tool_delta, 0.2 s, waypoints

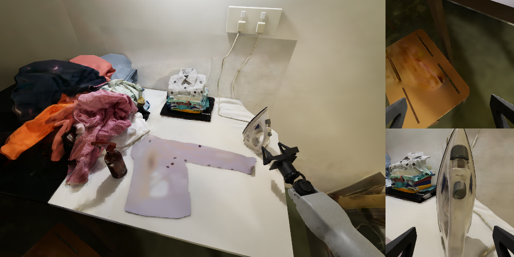R 351 631 565, -27 -10 96, 96 0 27, 79. L -322 745 81, -41 63 66, 89 13 44, 89. Base. Head -29 43. Camera 759, 0 68 74, 100 0 0

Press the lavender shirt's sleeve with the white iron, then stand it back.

R501501484500499500506 L500500500500500500500 B500500500 E500500
